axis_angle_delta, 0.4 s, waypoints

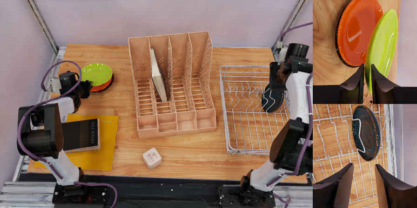R 372 -442 195, 53 -26 -81, -16 -96 21, 35. L 453 331 89, 80 11 -59, 60 -17 78, 6. Camera -172 8 961, 52 2 -86, 2 -100 -1

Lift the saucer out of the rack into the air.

right position: 1.1 -2.9 -0.8; rotation: -1.00 -0.04 -0.05 7.4; gripper: 3.6
left position: 1.9 1.1 0.2; rotation: 0.16 -0.94 0.31 3.5; gripper: 0.0
